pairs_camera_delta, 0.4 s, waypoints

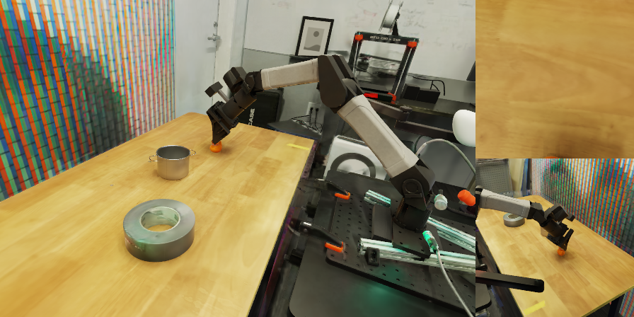R -66 -70 968, -71 55 44, 22 -42 88, 60. Camera 425, 11 -89 -44

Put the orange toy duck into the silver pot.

position x=-6 y=+6 z=-1 rotation rx=-0.2 ry=+1.1 rz=-0.1 grip=-1
